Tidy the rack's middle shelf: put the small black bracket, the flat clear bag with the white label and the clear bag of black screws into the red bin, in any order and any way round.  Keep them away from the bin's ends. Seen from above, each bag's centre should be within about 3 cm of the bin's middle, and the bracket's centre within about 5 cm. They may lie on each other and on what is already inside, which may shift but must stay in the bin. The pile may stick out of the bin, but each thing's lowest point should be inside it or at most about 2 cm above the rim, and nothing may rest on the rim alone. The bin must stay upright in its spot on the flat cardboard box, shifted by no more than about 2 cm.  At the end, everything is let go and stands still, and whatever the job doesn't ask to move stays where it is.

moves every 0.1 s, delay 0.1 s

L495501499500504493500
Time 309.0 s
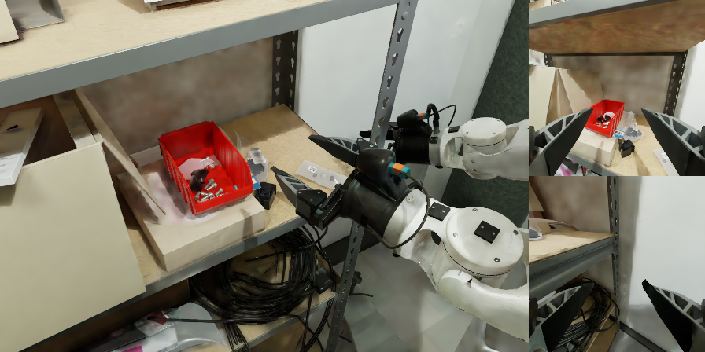C542 R552661454417533545549502587078e659599382 L511602377427498568568492573079e621590286

L491503498501507487500
L487497496501508487495
L488499497500508486495
L487498498500508486494
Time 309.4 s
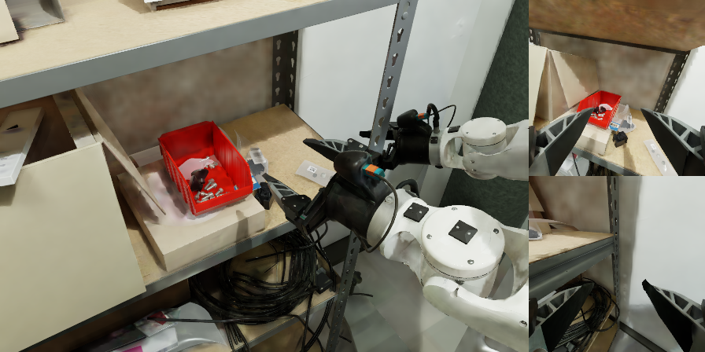C542 R552661454417533545549502587078e659599382 L508604377435511575572477565076e616592284

L488499499500508486500
L488500500499507487500
L489501502499507487500
L492502508497507486494
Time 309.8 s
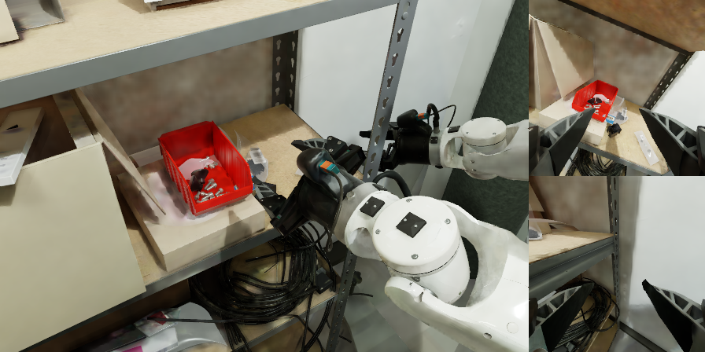C542 R552661454417533545549502587078e659599382 L505606377449525582572461557072e606598284

L493504511495507486494
L497504519491504488490
L500507524487501490493
L505502531487499493494e452507502
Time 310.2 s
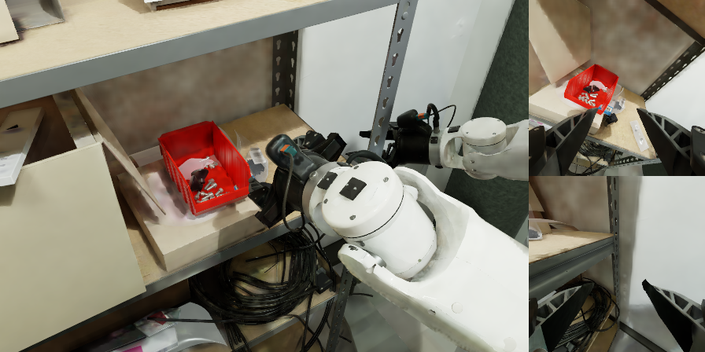C542 R552661454417533545549502587078e659599382 L503609382461544581567453558062e593604290

L506503529485498496500
L507508526483496498500e450503507
L506510524482494499500e460505524
L506515520483492500500e476506532
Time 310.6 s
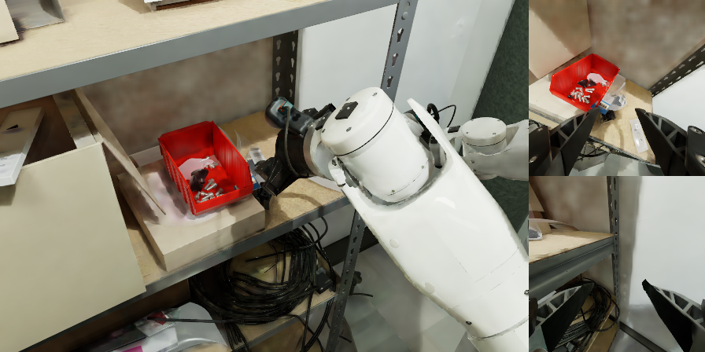C542 R552661454417533545549502587078e659599382 L504612391459562567559462571058e577606294

L505516518485491502500
L505522514487491503500
L504523511489491503500e491501516
L504518507493494501500e486499505
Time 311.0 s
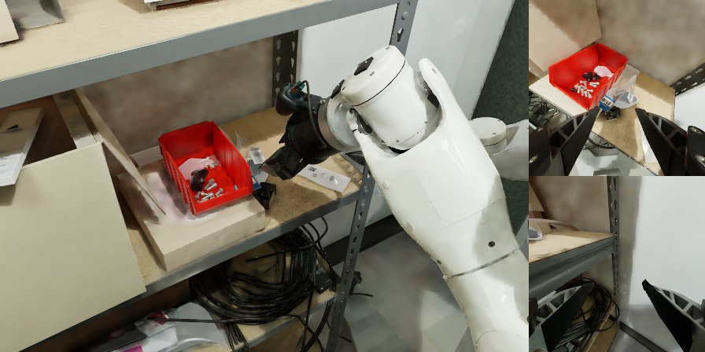C542 R552661454417533545549502587078e659599382 L505620396449572546548480585058e572609305

L501514505495497502500
L499514502495496502500
L500514502496497501500
L500510503497498501500e494499502
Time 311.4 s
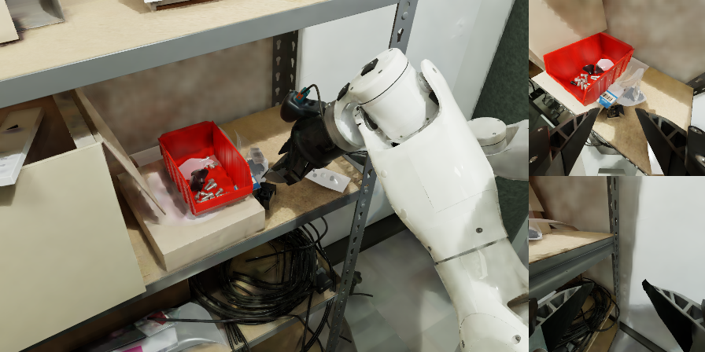C542 R552661454417533545549502587078e659599382 L505626398444574537543488590058e569609307

L499508502497498501500e494499502
L499508501497498502500
L500508501498498501500
L501508502498498501500
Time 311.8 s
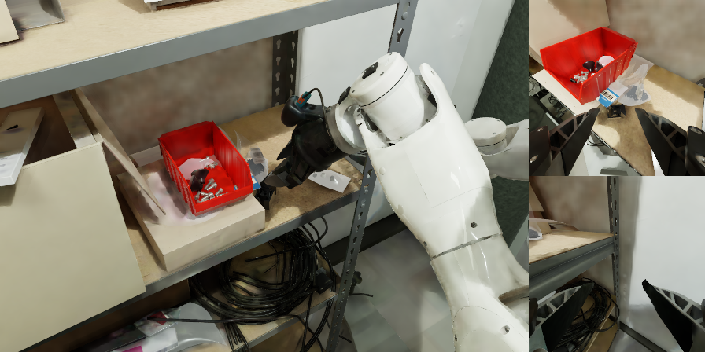C542 R552661454417533545549502587078e659599382 L505629398442575532540492591058e568608308

L499506501
L500504501
hold
hold
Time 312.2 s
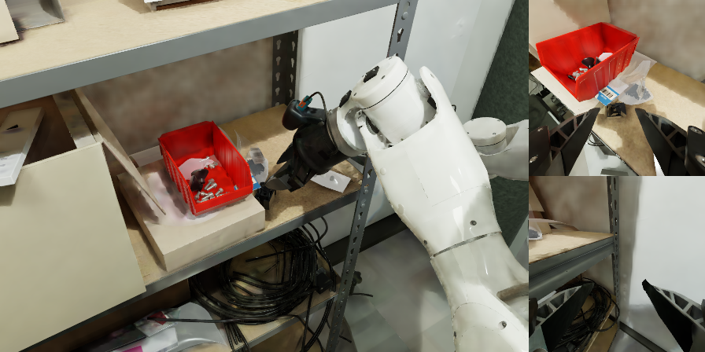C542 R552661454417533545549502587078e659599382 L505631399441575530539493592058e568608309

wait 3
L497512501497497501500
L495524502495495502500
L496529504496496501500
L495527504497498501500e506501508
L494522503e508501507
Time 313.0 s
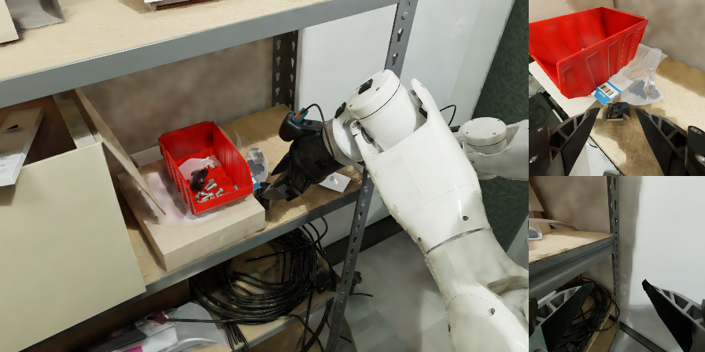C542 R552661454417533545549502587078e659599382 L502640400437574524534499594058e567609312

L496521502
L497512500500499499460
L499504499500499500460
L499499500500499500460
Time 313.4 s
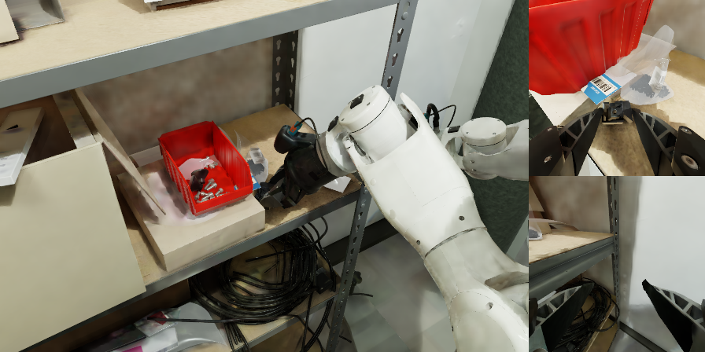C542 R552661454417533545549502587078e659599382 L501646400437574522533500594042e569609313

L500500500500500500462
L500500500500500500462
L500500500500500500462
L506494499
L511488499
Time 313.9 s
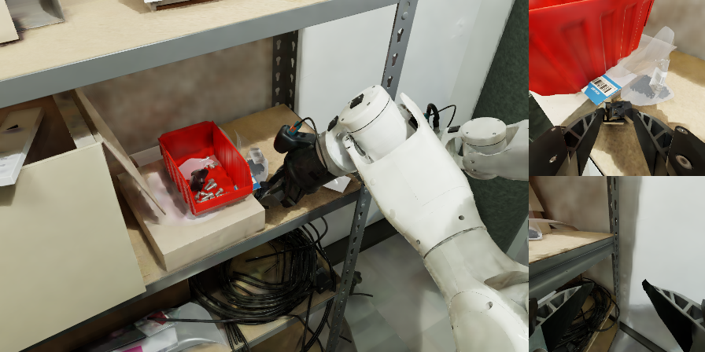C542 R552661454417533545549502587078e659599382 L501646400437574522533500595040e569609313

L518483502501503500490
L521482504502505501490
L514489502501503501490e514501499
L505497500e511501502
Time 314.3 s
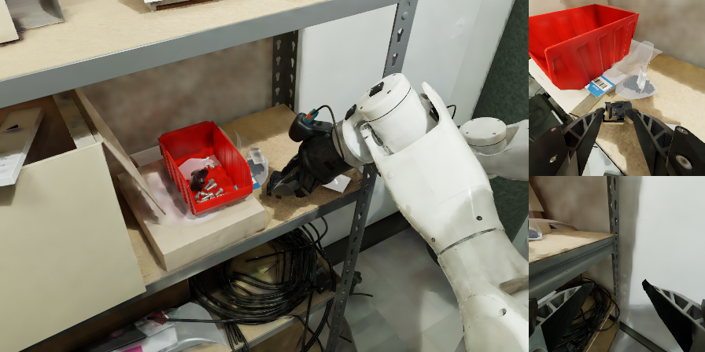C542 R552661454417533545549502587078e659599382 L507639401436573525536500593040e572609312

L502501500
hold
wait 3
L505481503502505501490
L510463506503510503490
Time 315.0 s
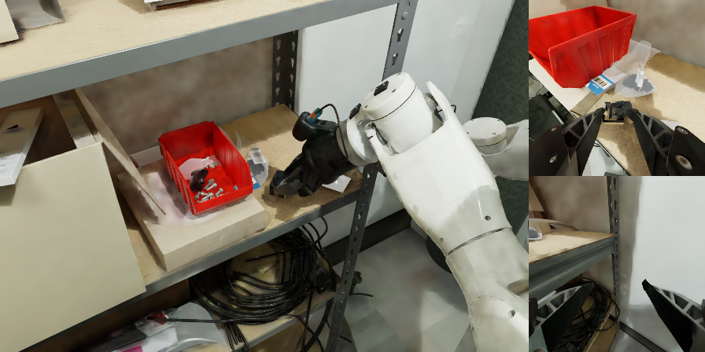C542 R552661454417533545549502587078e659599382 L508638401437573526538499593040e574609312

L500456502504513505490
L491459498504515505490
L476460490503515506490
L470461486503515506490
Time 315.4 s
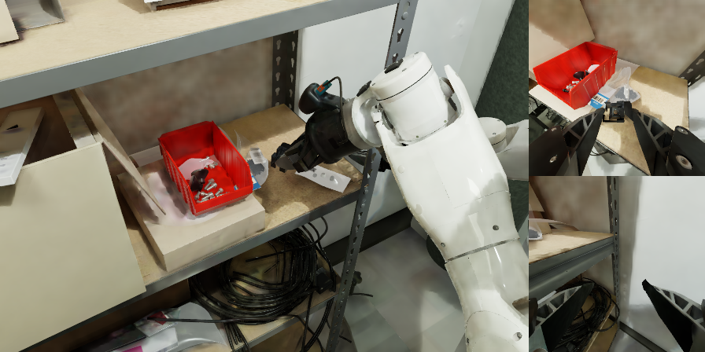C542 R552661454417533545549502587078e659599382 L508623401440568542556497583040e569608305

L467471481501512505490e453478461
L467480479499509504490e453473460
L470485481498507504490
L471490480498507502490
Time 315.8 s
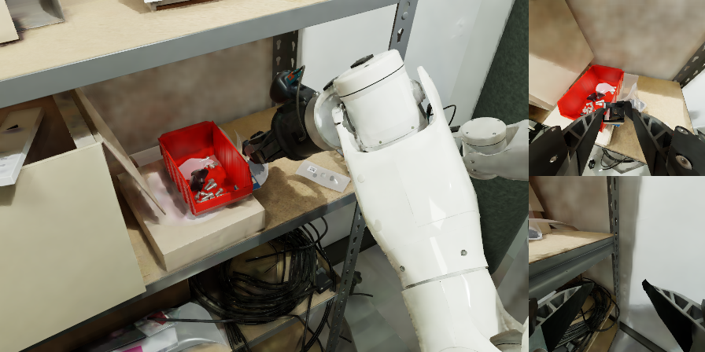C542 R552661454417533545549502587078e659599382 L497613395446565553569500572040e553599290

L470495478498508500490e469463464
L469497477497506500490e469459465
L469502478495508499490
L472508481495513496490
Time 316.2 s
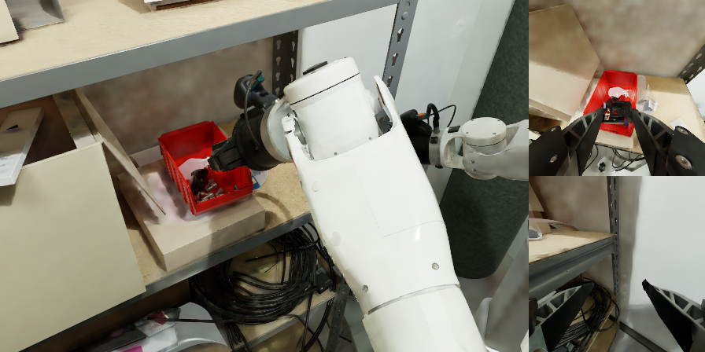C542 R552661454417533545549502587078e659599382 L486611387453567558578500563040e541587278

L479519492494511497490e477469491
L492525506494507497490e480483505
L503524512496506497490
L498518509498503499490
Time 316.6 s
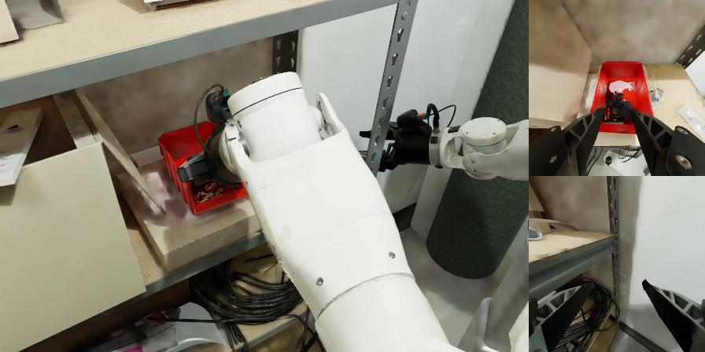C542 R552661454417533545549502587078e659599382 L481618387465573559586500551040e534577275

L497517507
L498515506e493495505
L498512505e491492503
L496510501499501500490
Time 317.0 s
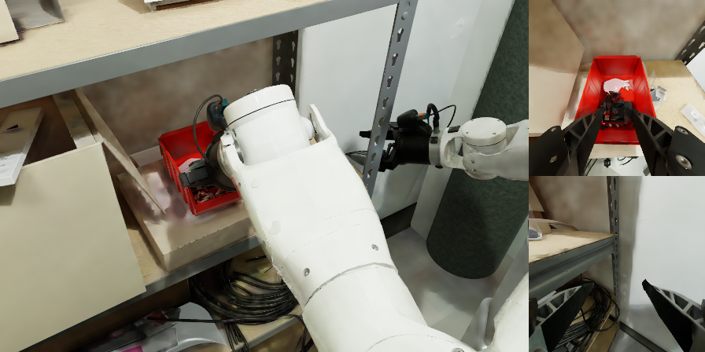C542 R552661454417533545549502587078e659599382 L481624390467574559587500549040e531577278

L497509501
L496508502
L498507503
L499507503e494495503
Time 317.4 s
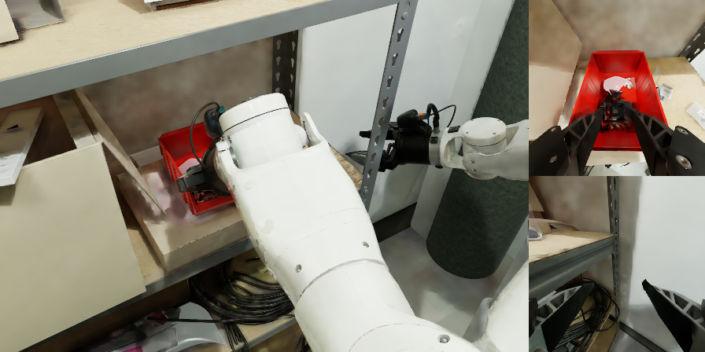C542 R552661454417533545549502587078e659599382 L480628391468574559588500548040e530576279

L498506502e494493502
L497504499
L498501498
L498500498
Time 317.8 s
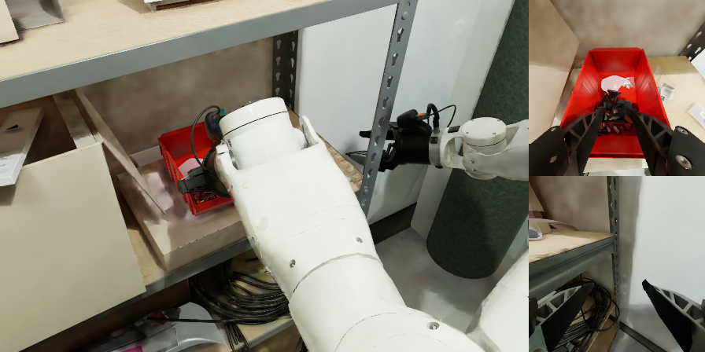C542 R552661454417533545549502587078e659599382 L480629392468574559588499548040e529575280

L498500498
hold
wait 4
L500500500500500500514
L500500500500500500508
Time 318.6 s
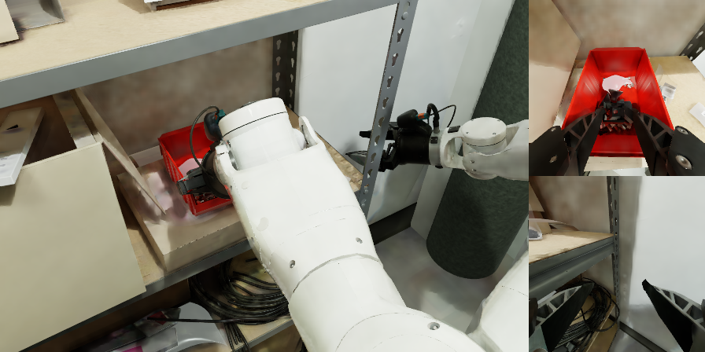C542 R552661454417533545549502587078e659599382 L480629392468574559588500548040e529574280

L500500500500500500506
hold
hold
hold
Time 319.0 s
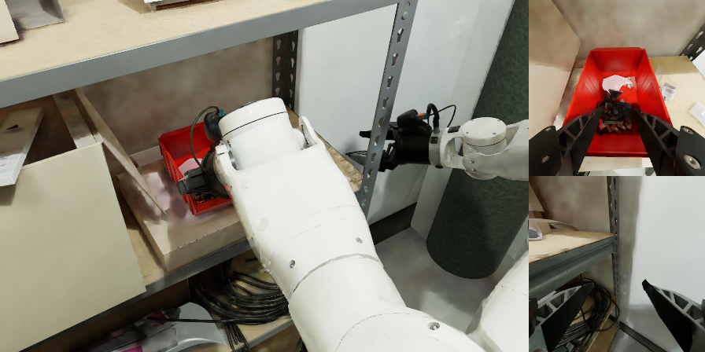C542 R552661454417533545549502587078e659599382 L480629392468574559588500548047e529574279

L504490493
L508480487499499499500
L514479480499498498500
L520483476499497496500
L520488475499496496500
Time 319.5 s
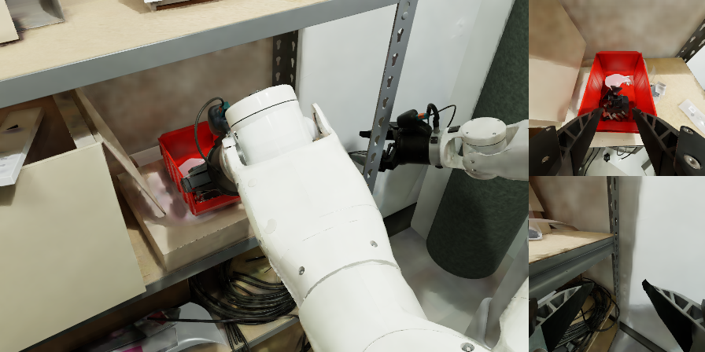C542 R552661454417533545549502587078e659599382 L484623385468576557586498551047e530570274

L523499480499495494511e506484483
L528512482498493491511e505488488
L527516484497494491507
L527519496497495490508
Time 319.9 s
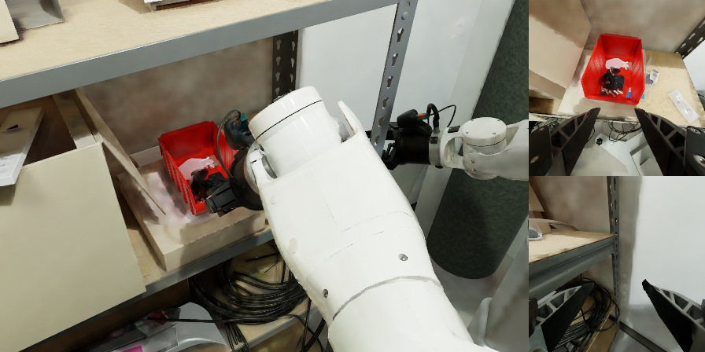C542 R552661454417533545549502587078e659599382 L493624377471580553581491559057e533566268

L527523505496494488507
L524520509497495489500
L520519513497495490500
L520521518496494488500
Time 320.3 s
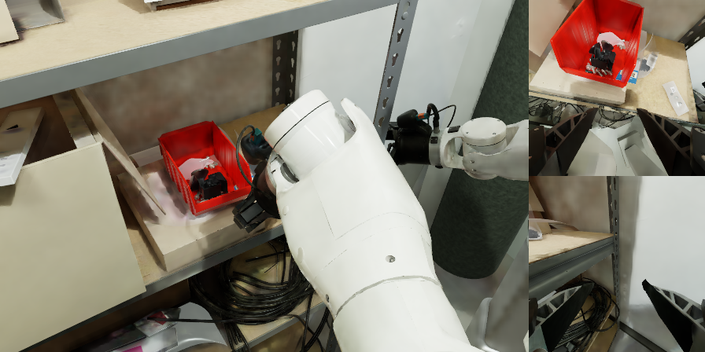C542 R552661454417533545549502587078e659599382 L502632378479586546573482566064e533571272

L517517517497496490500
L514514519496495491500
L517515523493494489500e489515537
L516511523495496491500e489510533
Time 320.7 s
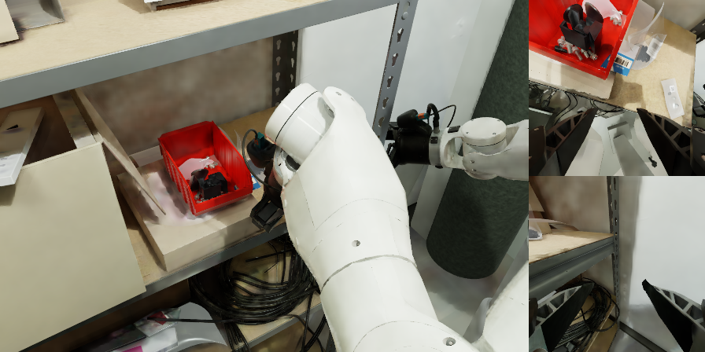C542 R552661454417533545549502587078e659599382 L510639385490592539564476573064e531579282

L512507524494496494500
L515506527492495494500
L518504531493496494500
L510503519496498497500
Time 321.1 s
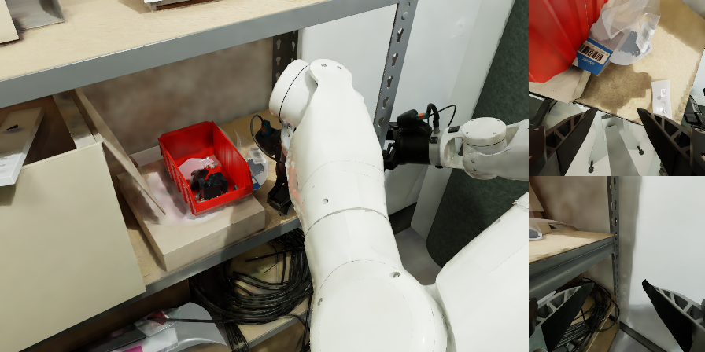C542 R552661454417533545549502587078e659599382 L516642395497596529556478580064e527583298

L507501515496499499500e489492522
L507500515495498499500e487488524
L506499516496499500500
L505501512497499500500
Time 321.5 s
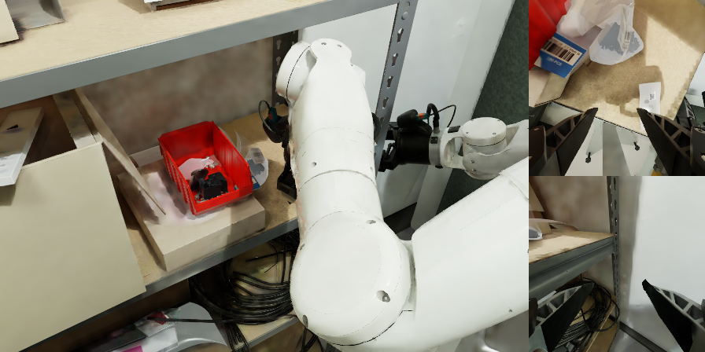C542 R552661454417533545549502587078e659599382 L519642401499597523553482583064e523582308

L505500510497499499500e491489516
L505500509e488484514
L501499508498500501500
L504500507497500500500
